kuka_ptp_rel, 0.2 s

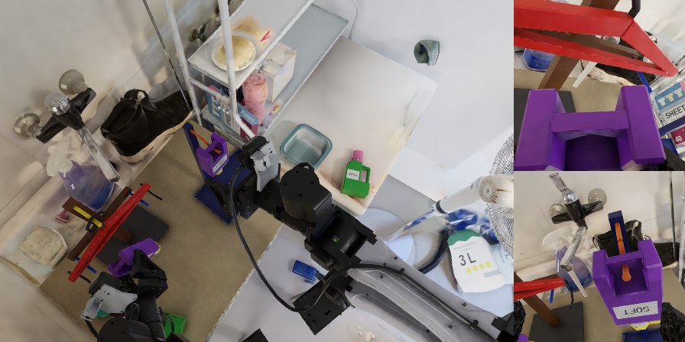R joints 12 43 26 3 -8 16, 304 -65 408, 92 32 -24, 24 -92 -31, 87. L joints 25 66 5 40 32 -20, 297 188 278, 94 -15 -30, 3 -86 51, 57. Camera 71 30 987, 32 -23 -92, -58 -81 0

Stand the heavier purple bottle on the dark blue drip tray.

R: PTP_REL {A1 2.36, A2 -0.70, A3 -0.50, A4 4.28, A5 0.67, A6 8.05}
R: GRIP(89.9)
L: PTP_REL {A1 -5.14, A2 -1.24, A3 -0.04, A4 4.00, A5 -3.47, A6 -10.07}
L: GRIP(16.5)
